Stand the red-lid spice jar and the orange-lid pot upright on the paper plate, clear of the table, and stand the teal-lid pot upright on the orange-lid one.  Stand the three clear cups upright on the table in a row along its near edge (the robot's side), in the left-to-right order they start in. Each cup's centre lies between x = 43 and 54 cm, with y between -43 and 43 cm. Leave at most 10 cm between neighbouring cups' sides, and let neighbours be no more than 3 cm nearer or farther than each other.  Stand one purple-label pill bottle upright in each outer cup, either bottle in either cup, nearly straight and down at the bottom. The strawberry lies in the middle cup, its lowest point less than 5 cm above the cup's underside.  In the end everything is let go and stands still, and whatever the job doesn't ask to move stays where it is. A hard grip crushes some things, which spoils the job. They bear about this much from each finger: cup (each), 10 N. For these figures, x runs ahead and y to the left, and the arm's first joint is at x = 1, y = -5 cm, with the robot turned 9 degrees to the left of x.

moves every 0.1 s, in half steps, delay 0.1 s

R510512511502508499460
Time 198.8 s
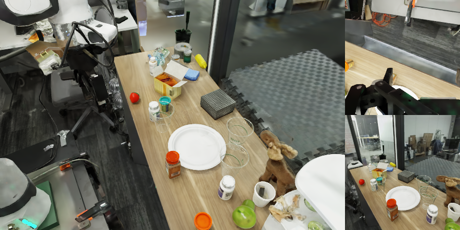C545 R447610365506598481438519576084e344537311

R520524523504516499460
R544552551509532495460
R562576572513548496460
R581600591513562496466
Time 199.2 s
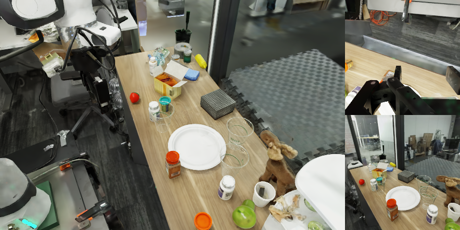C545 R450614369507598483444518581058e348535314

R593614602514570497475
R600620610515574499484
R603620615518576503493
R607616618518578504500
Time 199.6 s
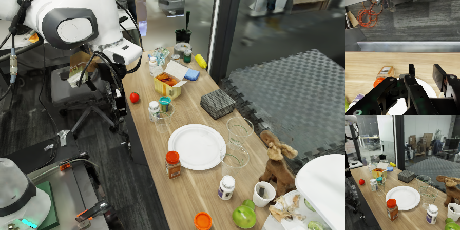C545 R462630382506599489474512596028e363528325

R607616620518578504500
R600606612515572506500
R591596605515564506500
R574574585510550505500
